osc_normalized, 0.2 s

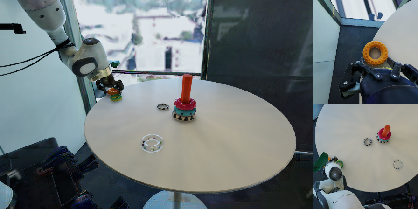R 553 436 6, 31 29 -91, 69 -72 1, 88. Camera 190 -439 394, 55 70 -46, 78 -63 -2

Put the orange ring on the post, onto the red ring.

[0.000, 0.002, 0.001, 0.000, 0.000, 0.000, -1.00]
